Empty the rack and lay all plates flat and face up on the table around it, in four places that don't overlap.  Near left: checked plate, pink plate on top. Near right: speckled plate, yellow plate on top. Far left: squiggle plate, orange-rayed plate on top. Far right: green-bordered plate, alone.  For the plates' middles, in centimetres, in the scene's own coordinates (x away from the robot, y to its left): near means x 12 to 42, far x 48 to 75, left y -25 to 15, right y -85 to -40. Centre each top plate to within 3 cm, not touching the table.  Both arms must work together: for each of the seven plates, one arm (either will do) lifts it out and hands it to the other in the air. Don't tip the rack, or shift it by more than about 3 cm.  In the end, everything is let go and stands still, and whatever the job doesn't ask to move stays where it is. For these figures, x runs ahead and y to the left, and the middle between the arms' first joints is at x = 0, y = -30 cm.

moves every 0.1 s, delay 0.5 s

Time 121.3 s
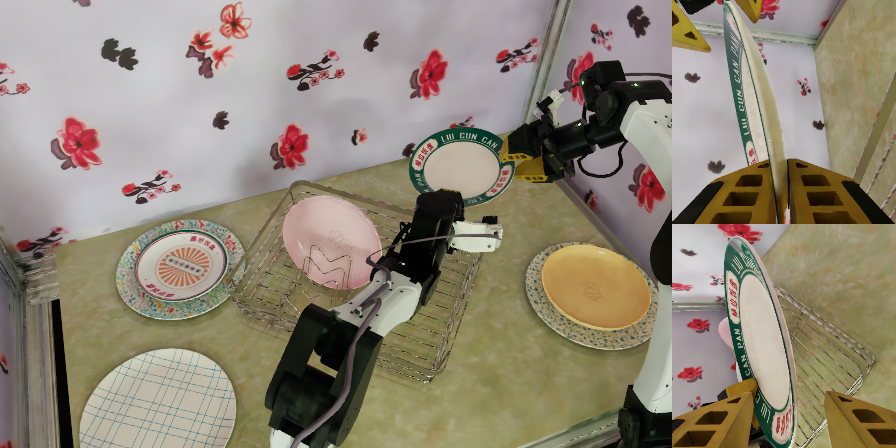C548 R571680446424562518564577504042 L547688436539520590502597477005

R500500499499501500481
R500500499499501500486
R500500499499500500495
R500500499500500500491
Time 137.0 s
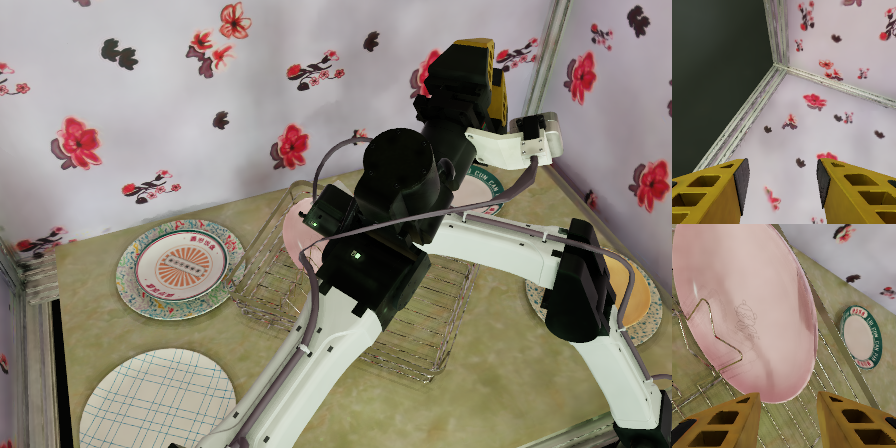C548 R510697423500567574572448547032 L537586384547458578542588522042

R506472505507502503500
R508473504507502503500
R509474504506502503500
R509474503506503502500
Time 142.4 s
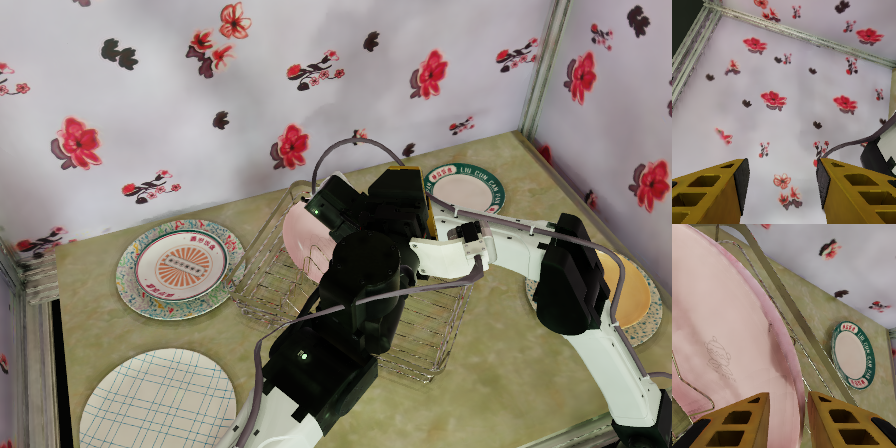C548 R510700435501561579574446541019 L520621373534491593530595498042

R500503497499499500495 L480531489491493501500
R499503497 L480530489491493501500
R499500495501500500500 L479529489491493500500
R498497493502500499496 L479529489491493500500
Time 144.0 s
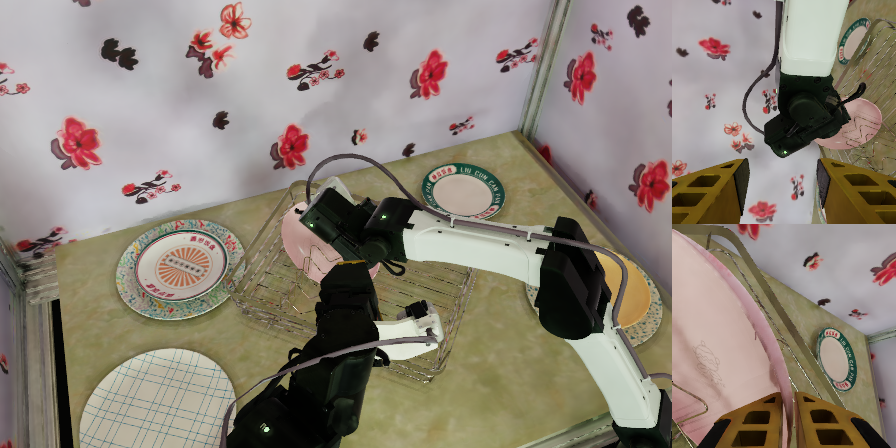C548 R510698433505552585571438534005 L506651362520518596525594477042

R511428505513502510496 L483523491493494501500
R510441504511503509496 L486516493495495500500
R510435504510503511496 L485517493495494501500
R511424504510503514496 L483523491494493501500
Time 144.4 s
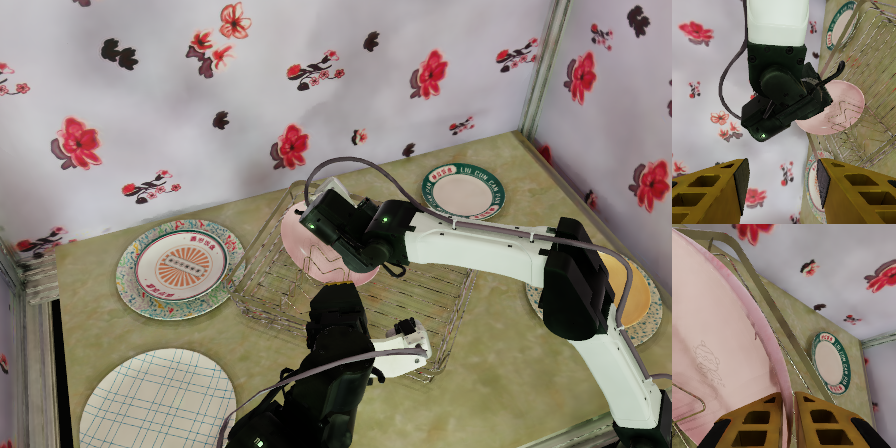C548 R510695433504549587569436533005 L502658360515524596525593473042

R511426503510503514496 L483521491495494501500
R511434501509502513496 L486516493496495501500
R510441488501500515496 L485517492495494501500
R507445478494499517496 L483523491494493502500
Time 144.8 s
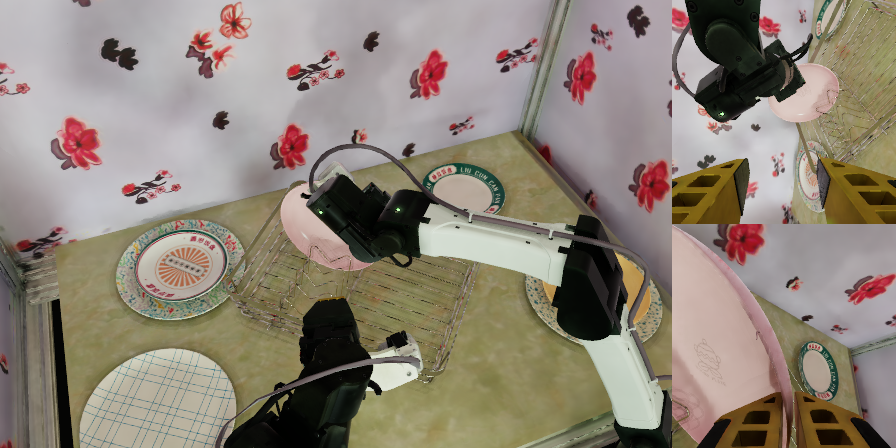C548 R511687433502545589570436531005 L500663358513529595525592469042

R505452467488498519496 L480530489493493502500
R503465459484497518496 L479532487493493503500
R502488453480496515496 L479531487493493502500
R502497451477496513496 L479530488493492502500
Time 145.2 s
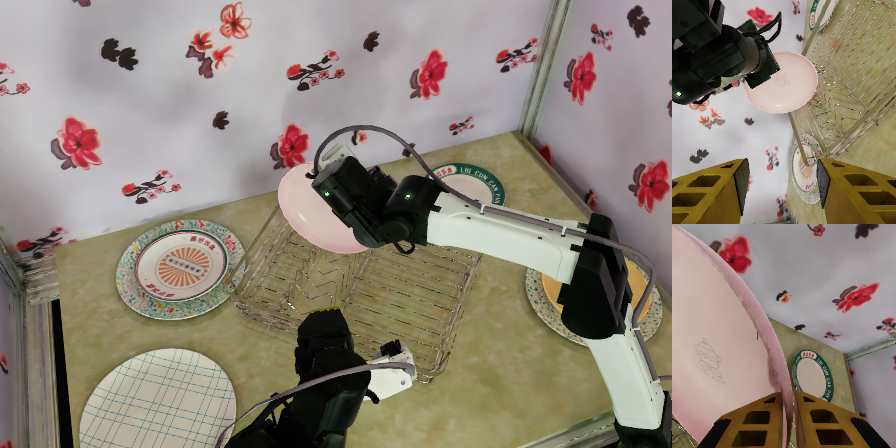C548 R511678434499543590574439529005 L498667357511531594525591467042

R501501451477497513496 L479531488492492503500
R500497452477497515496 L478531489492492503500
R497500453478498515496 L479531489492492503500
R496501454478498515496 L478530489493492503500
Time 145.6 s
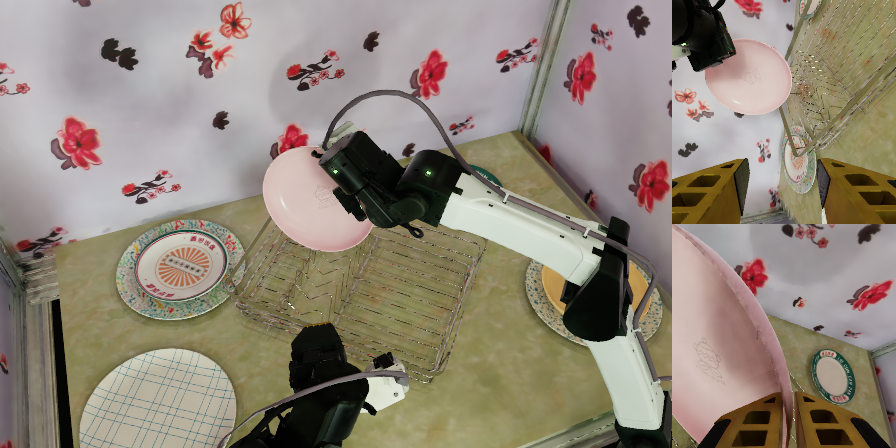C548 R509669427488552584581457539005 L495674354508536593524590463042

R500495464484499512496 L481524490494492502500
R498499467485499511496 L481522491495492502500
R495501468485500511496 L480522491495492502500
R493501470486500510496 L480522492495492503500
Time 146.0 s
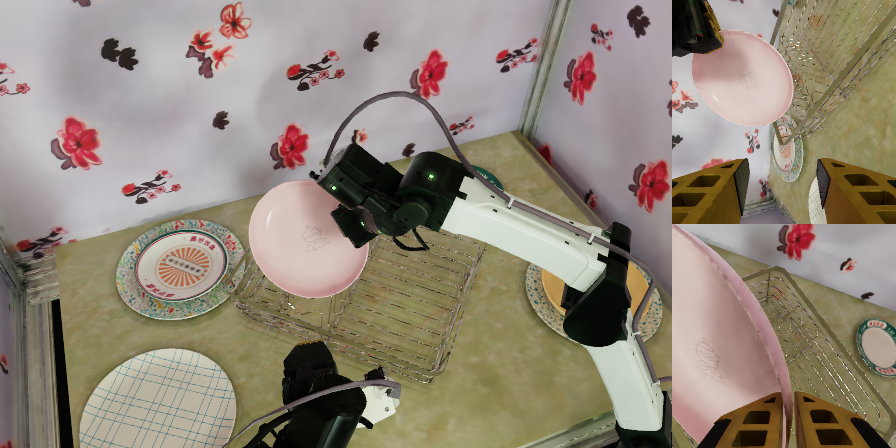C548 R506676414478570568582476552005 L492681352504541591524588459042

R487500472486499511496 L480524492494492503500
R485498475488499512496 L479522493495492503500
R486501478489500511496 L480522493495492503500
R489496484492500509496 L482517494496493502500
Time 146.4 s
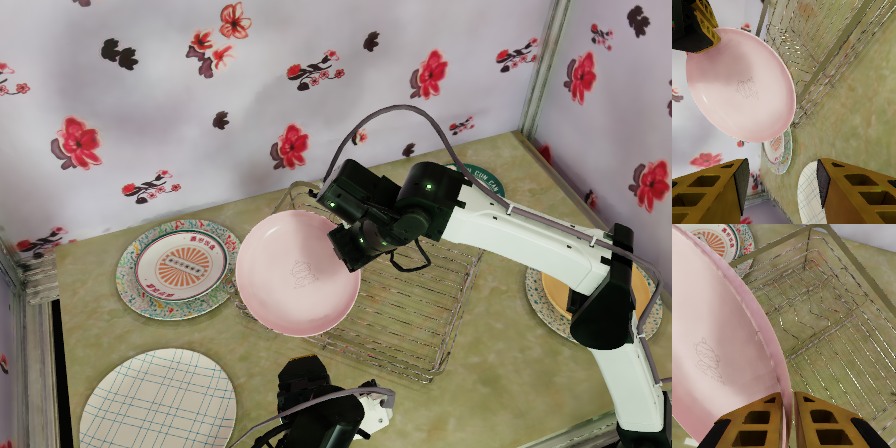C548 R503683403472581551582493557005 L490687350502545589524586456042

R489491487494500509496 L483516495496493502500
R488489490496500509496 L483517496496493502500
R489492490496500508496 L485518496496494502500
R491494491497500507496 L486516496496495501500
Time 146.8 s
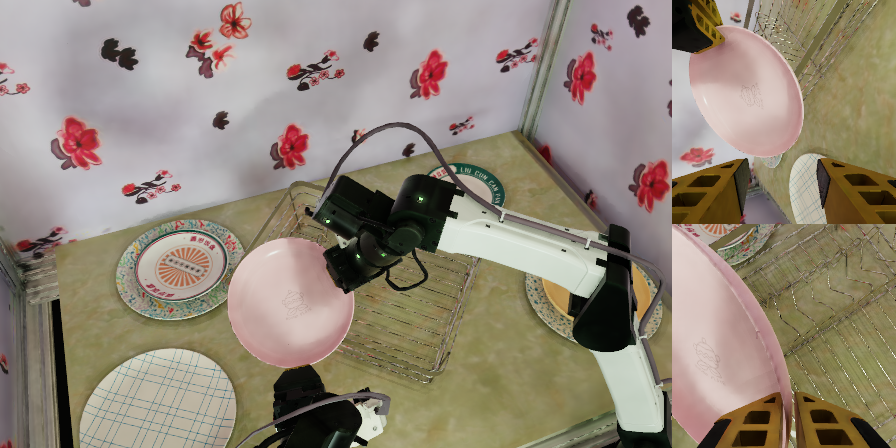C548 R500690395468587537582505558005 L488692349499548588524585454042

R491494491497500506496 L488513496497496500500
R493491494499500506496 L490510497498496500500
R492490495499500506496 L493509499
R493492495499500505496 L494509502
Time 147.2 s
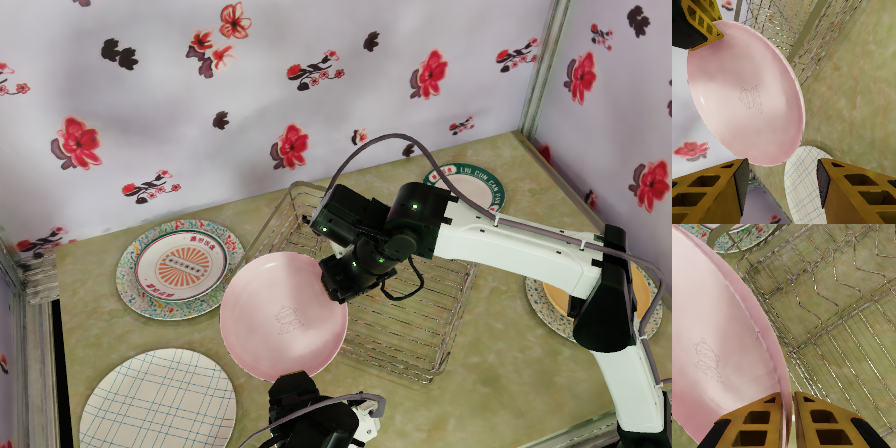C548 R498693391465589529581513557005 L485696349495550586524585452042

R493492494499500505496 L494509505
R493493495500500505496 L496508505
R494493496500500504496 L498506503
R495491498501500504496 L499504501
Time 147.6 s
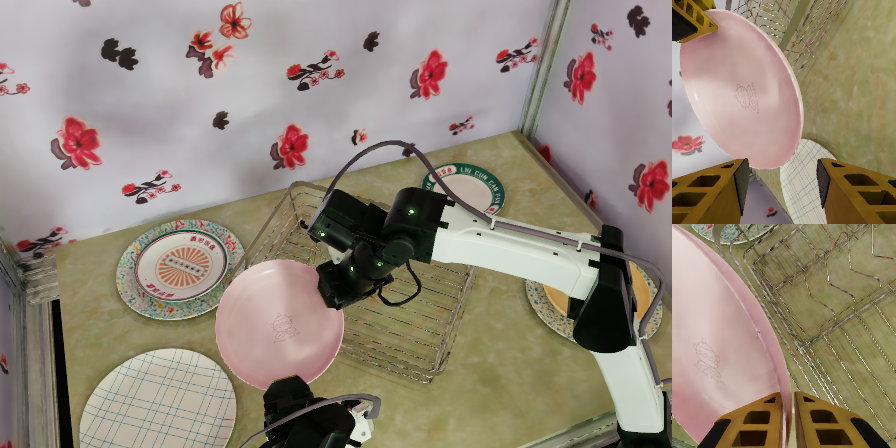C548 R497696389463590525581518556005 L483699348492552585524584451042

R496489499501501504496 L499503500
R496489499502501504496 L498504500
R496489500502501504496 L498504500
R497489500502500503496 L498503500
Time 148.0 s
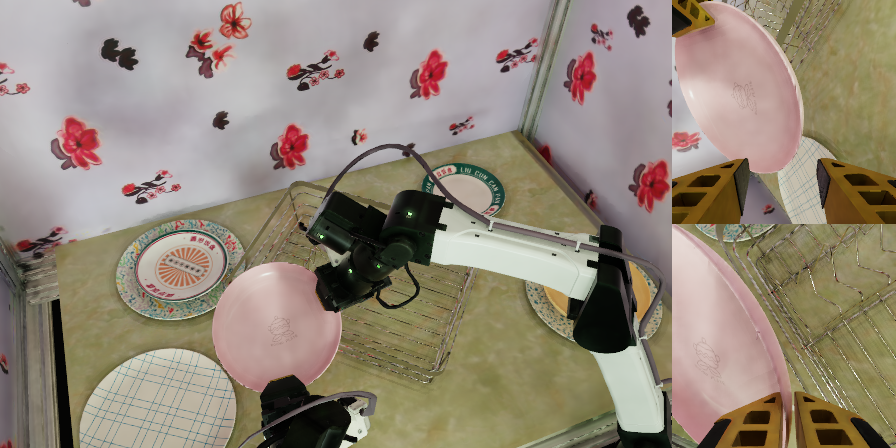C548 R496697388462590523581519556005 L482700350490552585526584452042

R498490500501500503496 L498502499
R499491500
R499491501
R500491500
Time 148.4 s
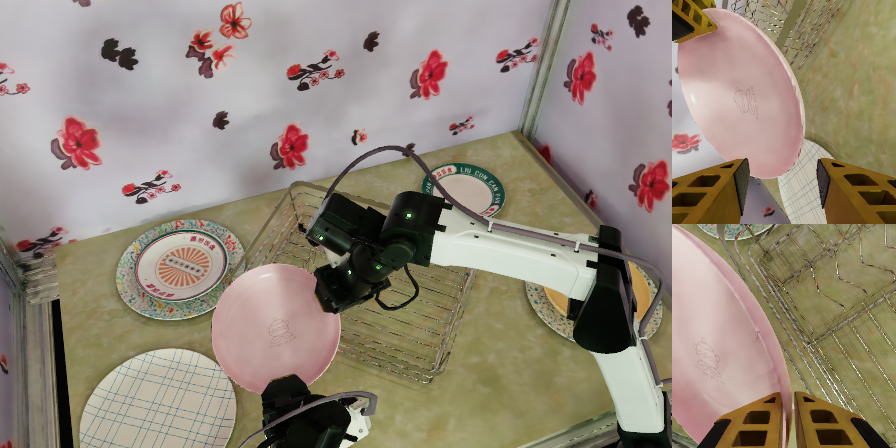C548 R495697388462589523581520556005 L482700350491552585526584452042

R500492500
R500492500
R500492500
R500493500
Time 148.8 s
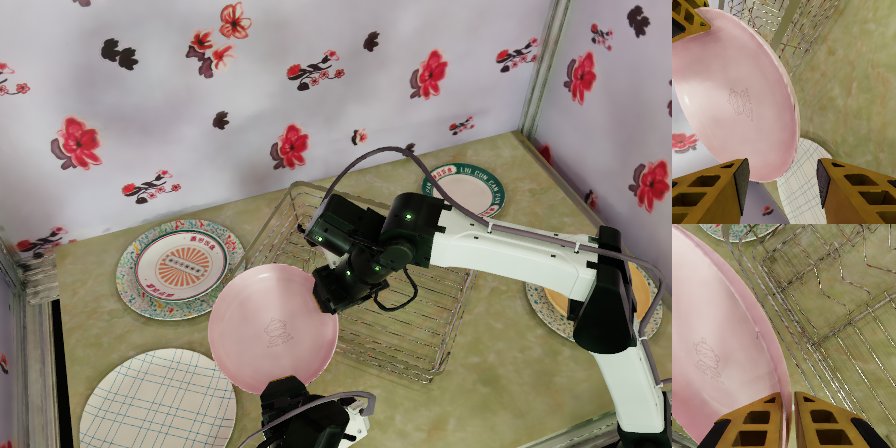C548 R495696387461589523580521556005 L482701350490553584526583451042

R500494500
R499497500
R499498501
hold
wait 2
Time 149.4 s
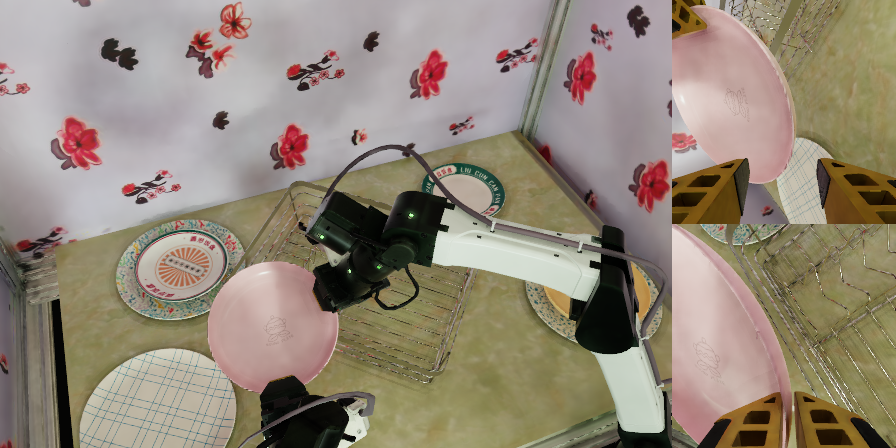C548 R495695387460588523580522556005 L482701350491552585526583451042

R501503500
R501503500
R501503500
R501503500
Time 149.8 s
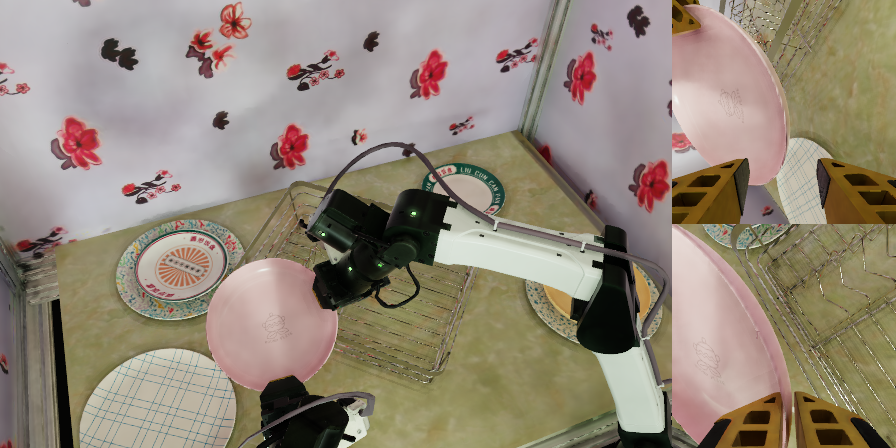C548 R495694388459588524580523556005 L482701350491552585526583451042

R501503500
R501503500 L500504505
R501503500 L499507509
R501503500 L500510515499501500500
R500503500 L503510519
R501503500 L505509522500503499500
R501503500 L507507523502504498500
R501503500 L508504521502504498500
R500502500 L508501519503504498500
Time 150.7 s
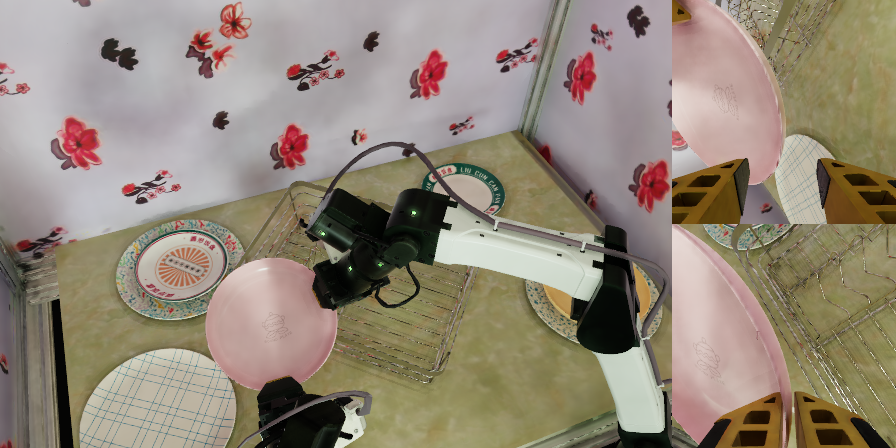C548 R494694388458588524580523556005 L480704351488554583526583450042

R501502500 L508497515504503498500
R501502500 L506496511504503498500
R500502500 L506496508503502498488
R500502500 L504497506503502498488
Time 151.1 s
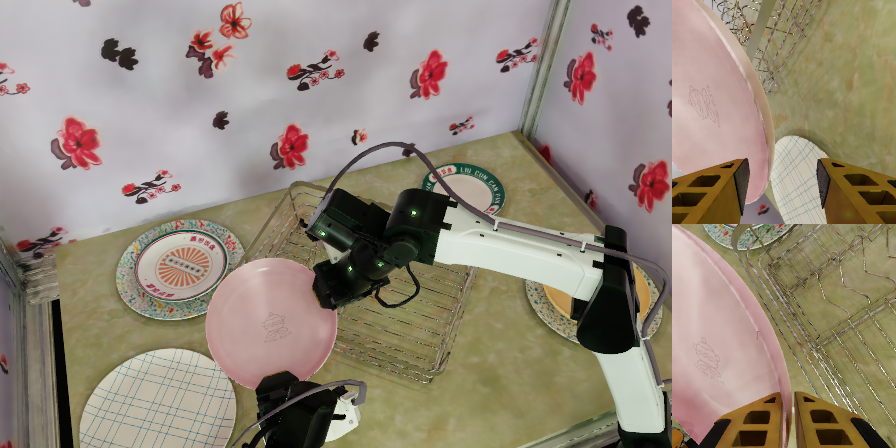C548 R494694388458588524580523556005 L479708355487557581525581448042

R501502500 L505497506502501498476
R500502500 L504498505502501499482
R500502500 L504498505502501499486
L503498504502501499495
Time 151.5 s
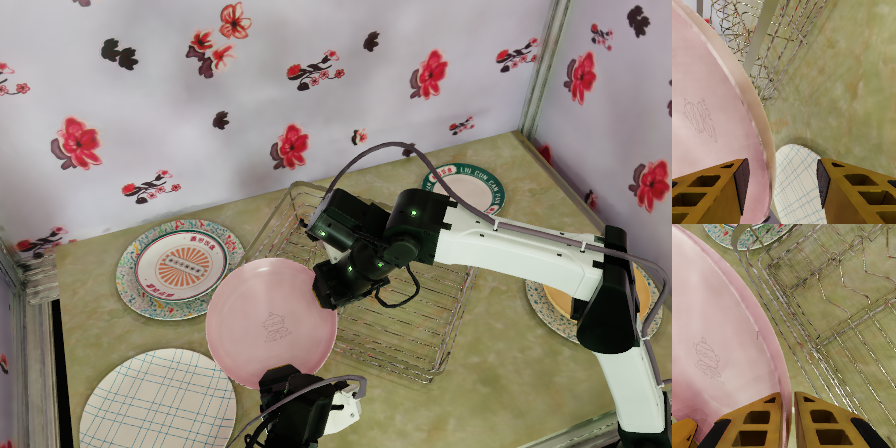C548 R494694388458588524580523556005 L479709358489556582525582448039

L502499503501501499491
L502501501500501500494
hold
hold
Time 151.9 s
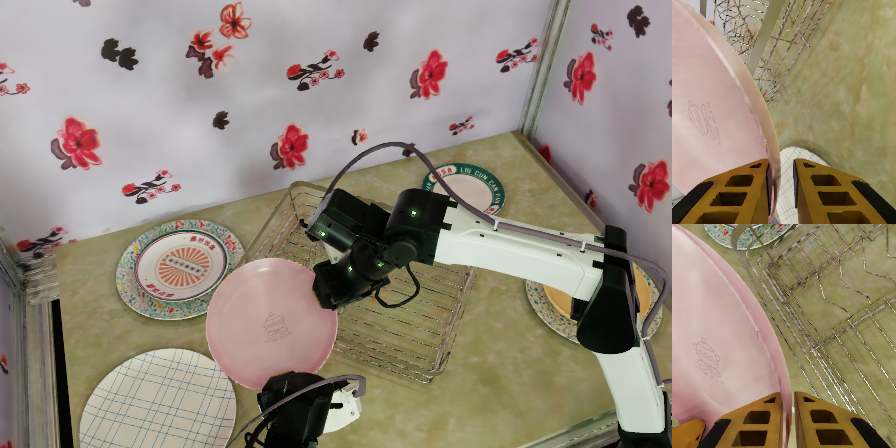C548 R495694387459588524580522556005 L480709359489555583525582449009

hold
hold
R500503500500500500540 L500499500
R500503500500500500540 L500498500
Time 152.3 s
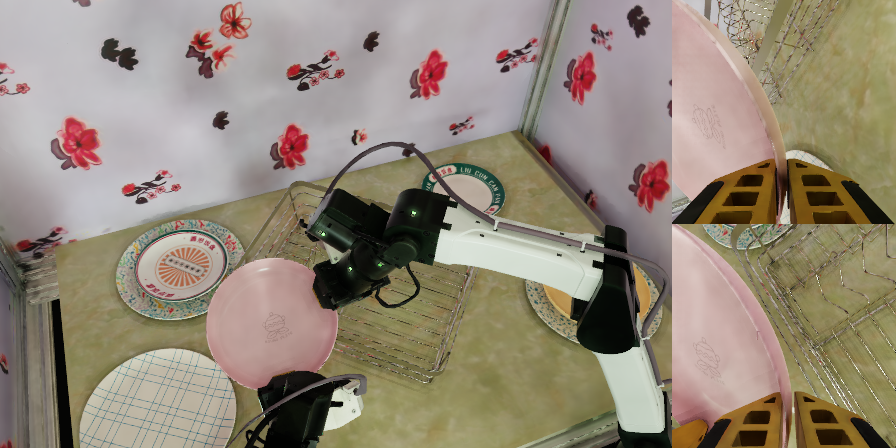C548 R495694388459588524580522556005 L480708360490554583525583449004

R500505500500500499534 L500496500
R501507500500500499509 L499493501
R504503499500500499505 L498489501
R505500498 L498487500
R507493497 L498486500
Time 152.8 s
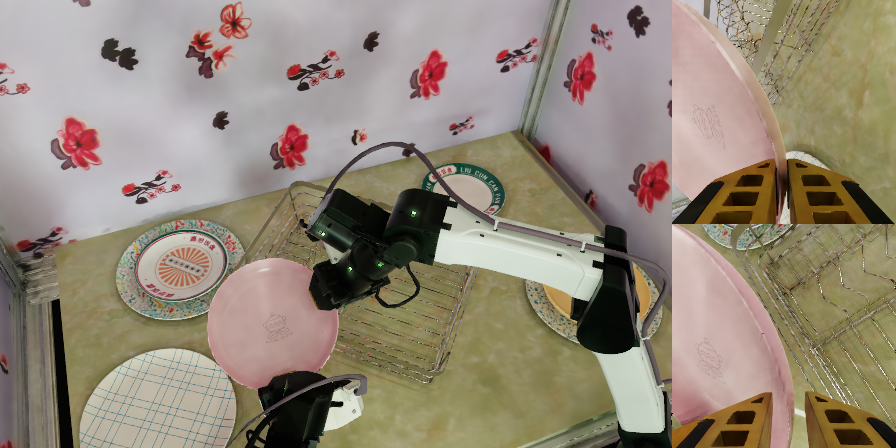C548 R494694388458588524580522556030 L481709360491555583525582449004

R509488495 L498485501
R512483494 L495486505500497501496
R514479493 L492487509499496502496
R515474492 L479488506496494503496
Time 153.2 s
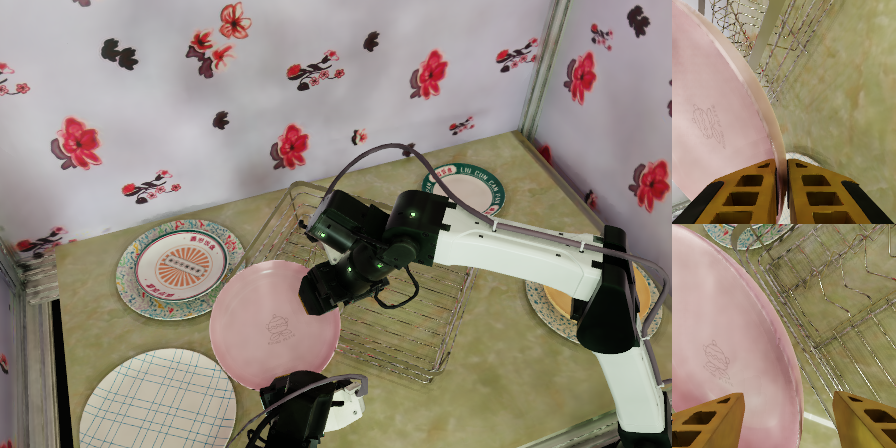C548 R494694388458588524580523556052 L481710360491556583524582447004

R515471492 L467488501494492504496
R515472492 L459489491492493503496
R515476492 L459488485490494502496
R515479492 L464489482490496501496
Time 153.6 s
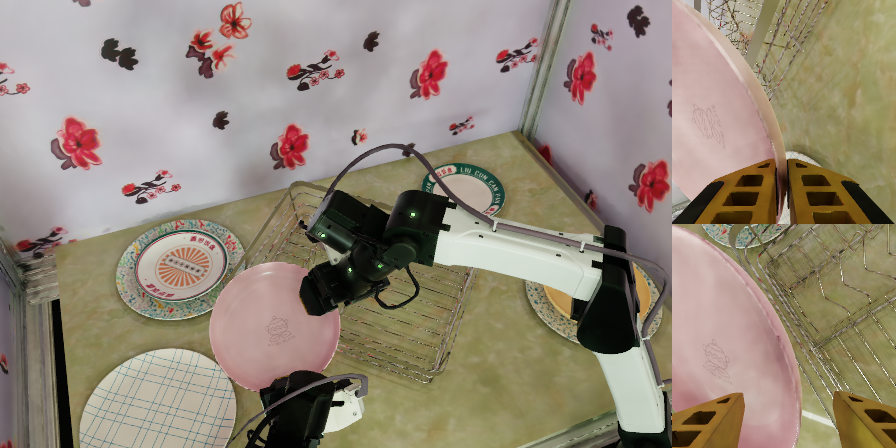C548 R495694387459588523580522555052 L480710360490557581524581446004

R514480492 L467492481488498500496
R514479492 L467495480486499499496
R514478492 L469496481486500498496
R514478492502499500495 L470499482485501497496
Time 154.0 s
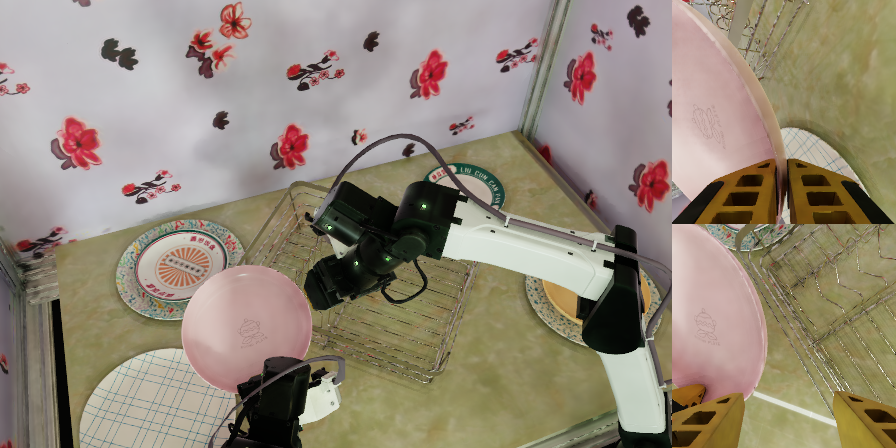C548 R497689386458588524580523555052 L467712359480565574528576441004

R515479492502499501495 L471502482484502496496
R515479493 L474503483484503496496
R515481494503500501495 L477503484486504496496
R514485494504500500495 L481503487489504496496
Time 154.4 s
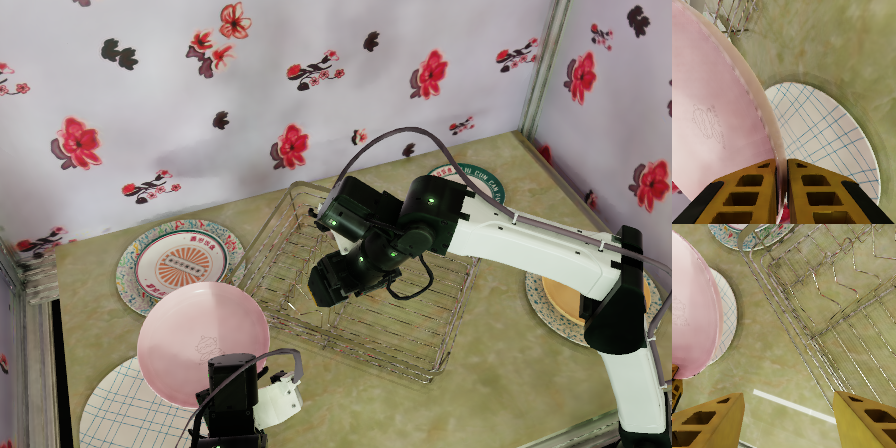C548 R498686386458588523580523555052 L455712354475572564534569436004

R514489494504500500500 L484502488490504496496
R513493496504500499500 L490499491493504497496
R511494498504500500500 L494499494495504498496
R508493500504500501500 L496500495496503498496
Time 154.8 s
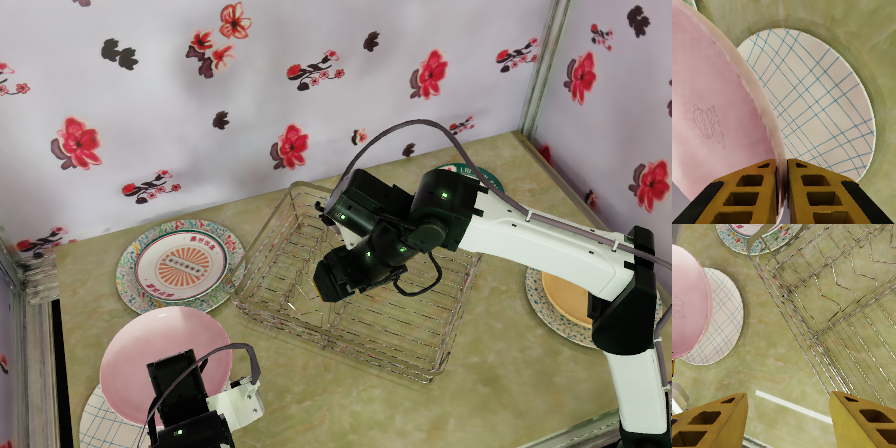C548 R499681384456587524579525556047 L443716349475583550540556427004

R507493500505500501500 L497501495496502498496
R505491500505500502500 L497500496497501498496
R505491500505500502500 L497499497
R505492501505500502500 L498498498
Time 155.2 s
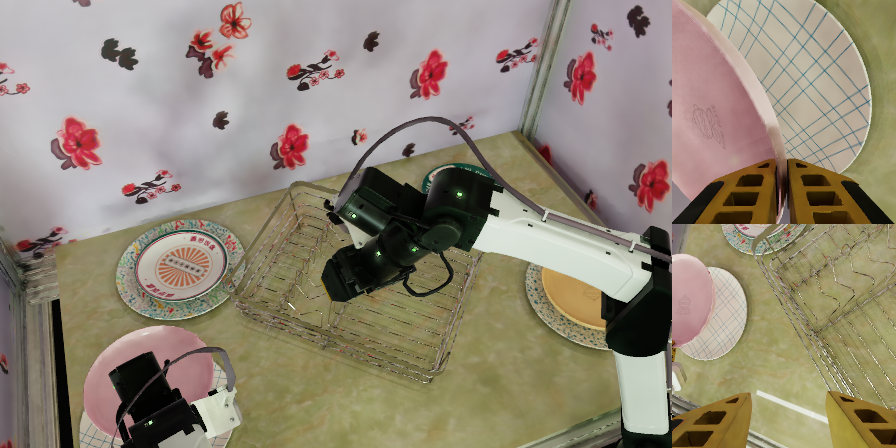C548 R502679382455586524578525557043 L437719345478588542541548422004

R505492501505500502500 L499499499
R505491501506500502500 L501502500
R505491501506500503500 L501504500
R504492501506500502500 L501503499
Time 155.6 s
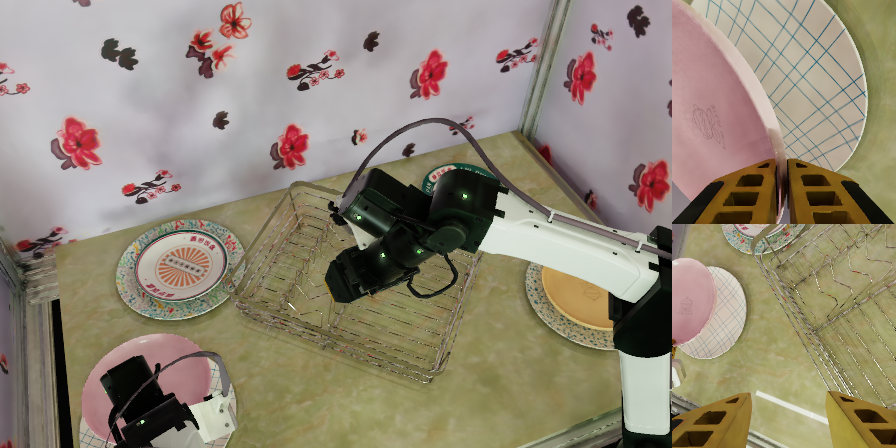C548 R502679382454585525578525557043 L435722344479590539540544420004

R504492502505500502500 L502502498
R502492502505500501500
R503493502504500501500 L502500498
R503494501504500501500 L502500498
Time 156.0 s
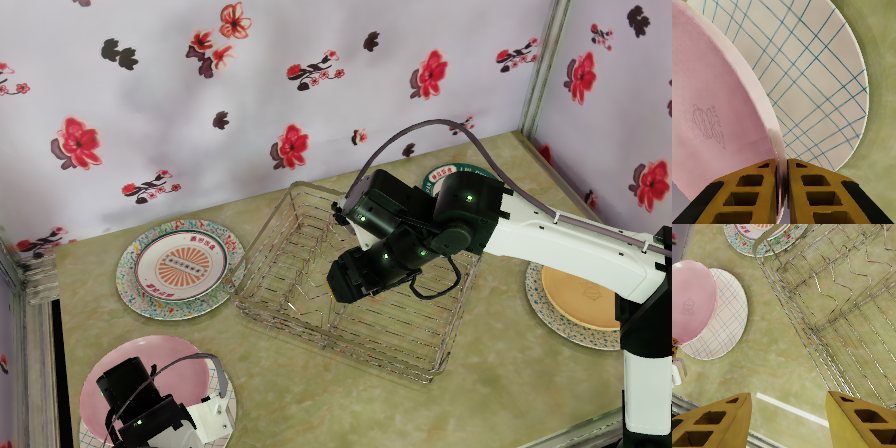C548 R503678381453584526578526558043 L435722344479590539540544420004

R503496501 L502499498
R502498501 L502499498
L502500498
R499503500 L502500498
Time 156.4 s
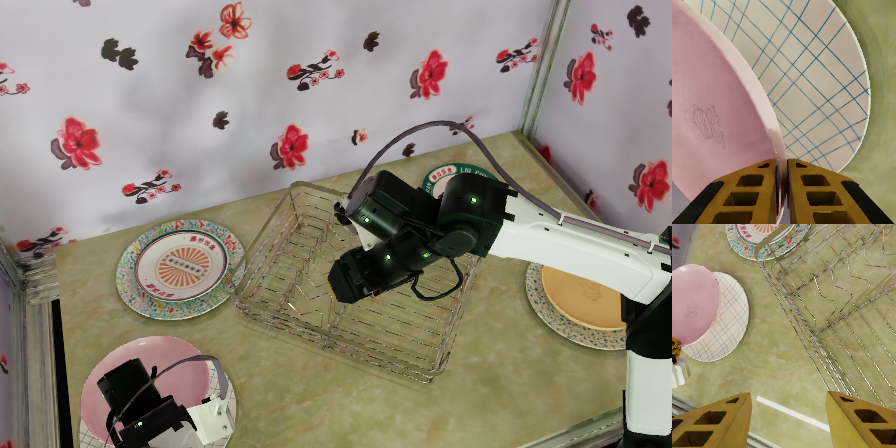C548 R503677381452583527577526558043 L434723344479590539540544420004

R499503500 L502500498
R499503500 L502500498
R500502500 L502500498
L501499498
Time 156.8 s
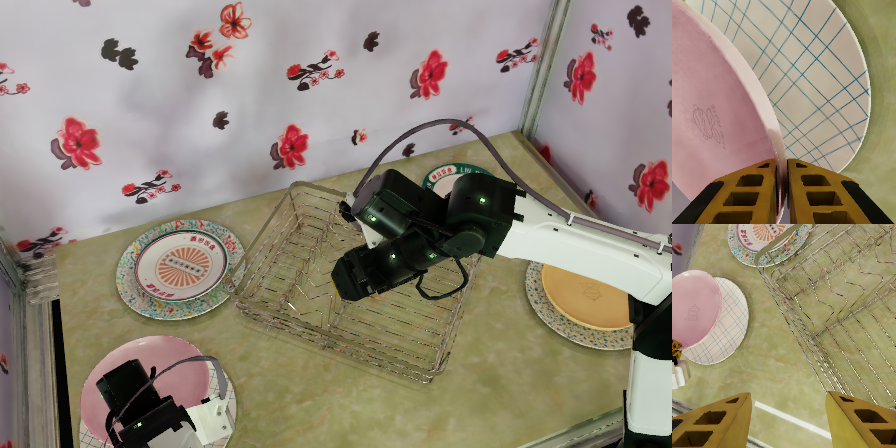C548 R504676382451582530577525558043 L434723344480590540540544420004

hold
hold
hold
L499498501
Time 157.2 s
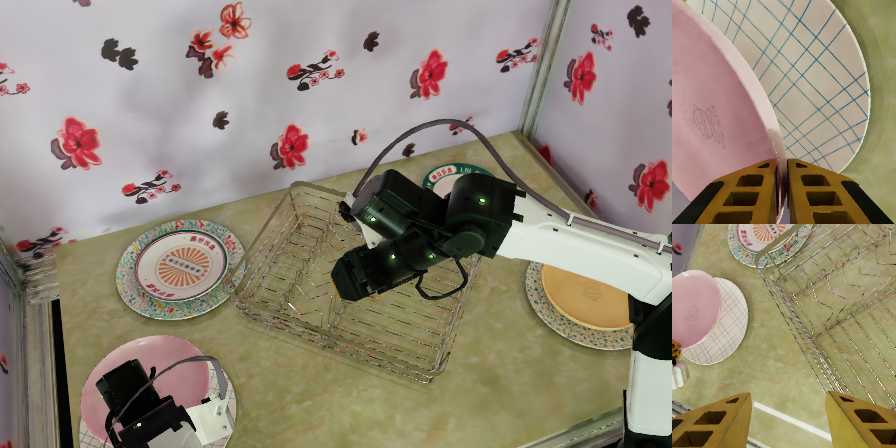C548 R504676382451582530577525559043 L435723344480590540540544420004

L499498501
L499497502
L499498502
L499498501
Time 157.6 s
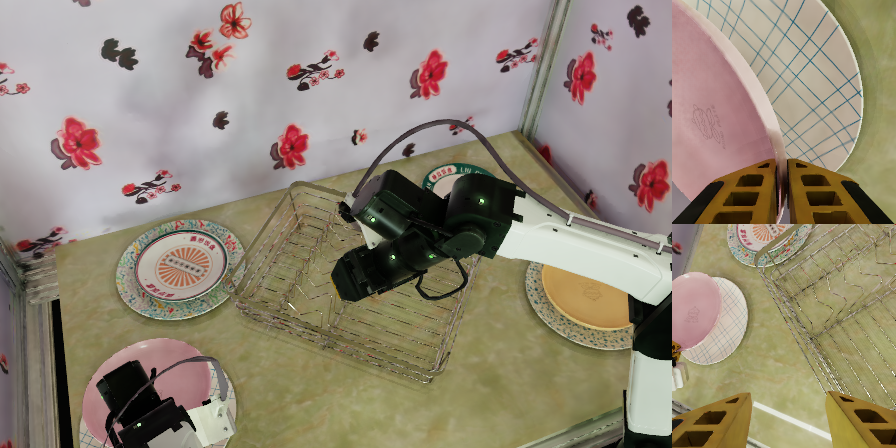C548 R504676382451582530577525559043 L435723343481590538540543419004

L499498501
L499498501
L499498502
L499498501
L499504501
L499510501
L499517501
L499524501501499501496
L500530500
L499532501501499501496
L498528502
L498523503
L498516503
L498512503
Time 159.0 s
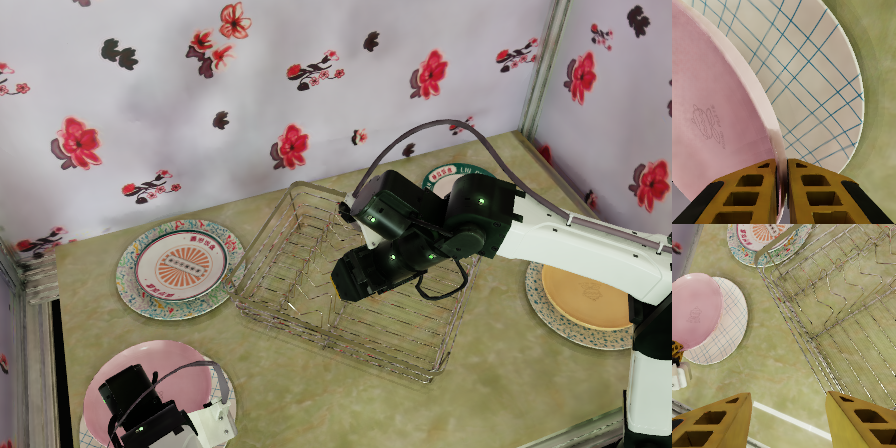C548 R504676382451582530577525559043 L435726343481590539540544419004

L499510501500499501514
L500511499499499500512
L501511498499498500509
L502512497
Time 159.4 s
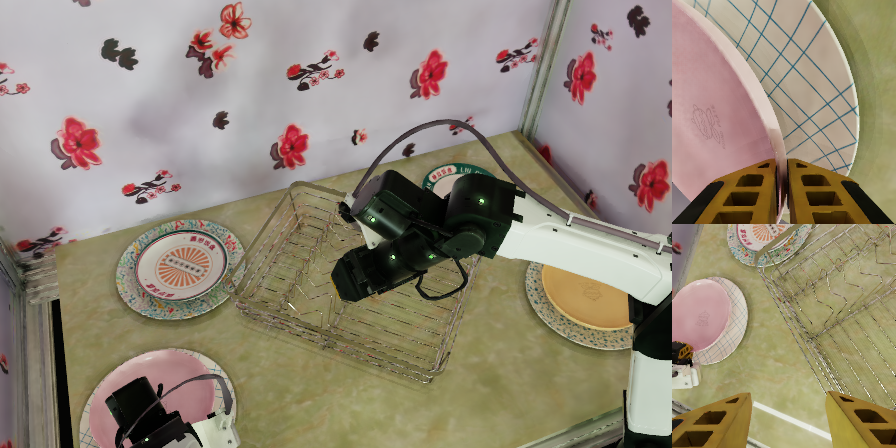C548 R504676382451582530577525559043 L435732343480590539540544420004

L503512495497498499500
L502509495497498499500
L501505497
L500502498
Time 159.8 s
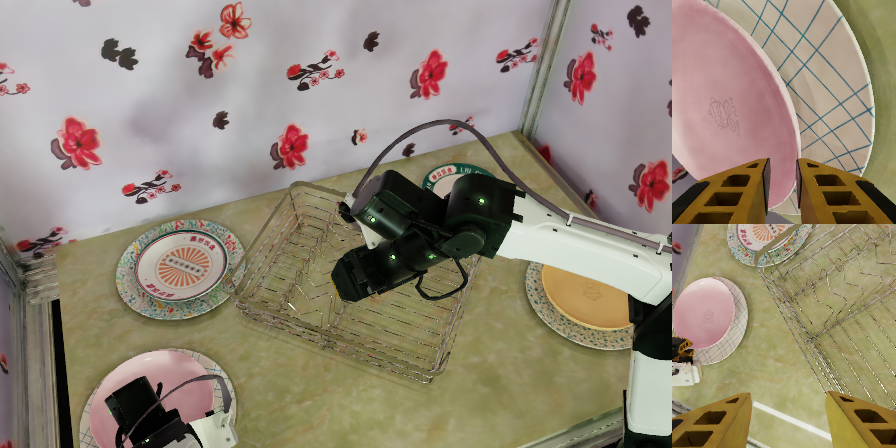C548 R504676382451582530577525559043 L434732344479588541539547421016

L501496496
L503491494
L505484491
L506479488
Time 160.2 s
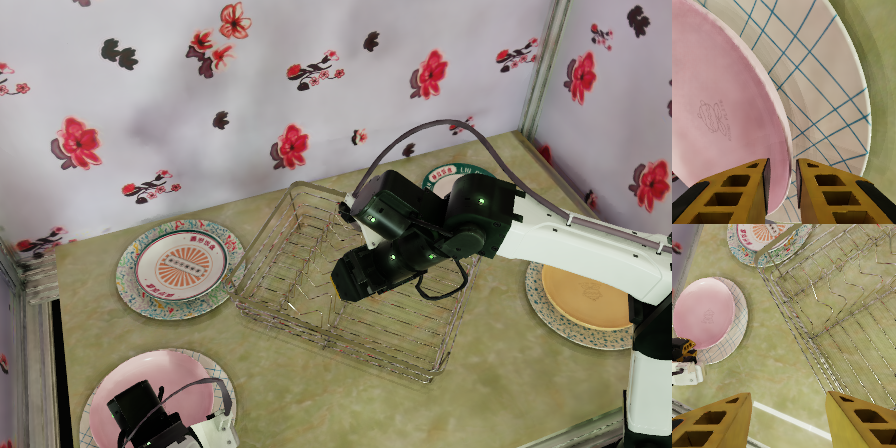C548 R504676382451582530577525559043 L435735344479589540541545421016

L507476488
L506474488
L505472490
L504471490
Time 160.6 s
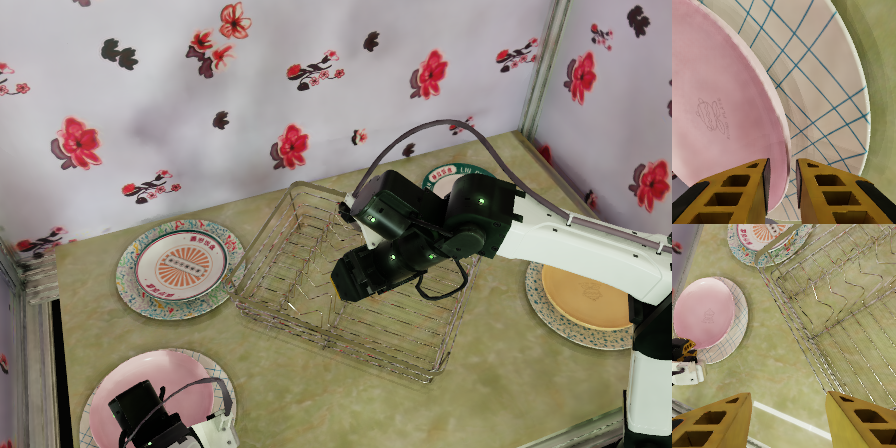C548 R504676382451582530577525559043 L434734343478589540541546421016

L506470489498501499511
L507470489498502499511
L512469489497503500539
L516470489496504500533
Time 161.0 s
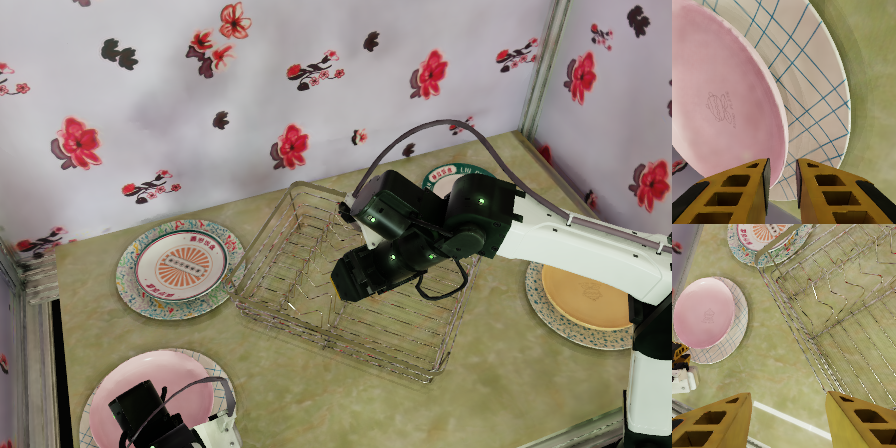C548 R504676382451582530577525559043 L436728341478589541541546421016

L517475490496504500517
L516481491496504500500
L511488491496502499500
L506491492497500499500
